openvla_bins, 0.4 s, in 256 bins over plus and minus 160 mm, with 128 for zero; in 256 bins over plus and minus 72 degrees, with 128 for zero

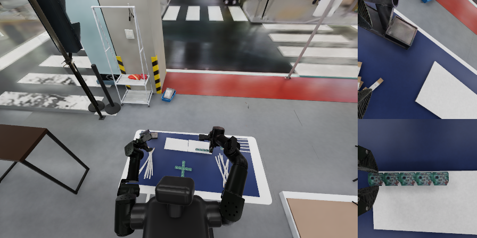R 281 282 1410, -3 64 77, 13 -76 63, 23. L -264 225 1442, 32 13 94, 49 82 -28, 95. Camera 1308, -2 -65 -76

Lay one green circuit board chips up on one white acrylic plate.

128 129 128 128 128 128 34 128 128 128 128 128 128 255
